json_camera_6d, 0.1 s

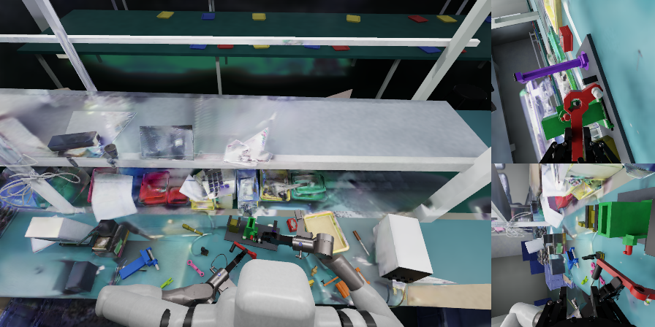R 73 320 1002, -90 -1 43, 32 65 69, 30. L -3 416 1080, 62 -40 68, -31 67 68, 14. Camera 1192, 1 -63 -77
{"right": {"position": [0.073, 0.320, 1.002], "rotation": [0.289, -0.758, 0.585, 0.322, 0.652, 0.686], "gripper": 0.030}, "left": {"position": [-0.003, 0.416, 1.080], "rotation": [0.719, 0.630, -0.292, -0.311, 0.668, 0.676], "gripper": 0.014}}

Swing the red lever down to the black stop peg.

{"right": {"position": [0.073, 0.319, 1.002], "rotation": [0.289, -0.758, 0.585, 0.322, 0.652, 0.687], "gripper": 0.030}, "left": {"position": [-0.006, 0.398, 1.079], "rotation": [0.751, 0.657, -0.062, -0.435, 0.564, 0.702], "gripper": 0.000}}
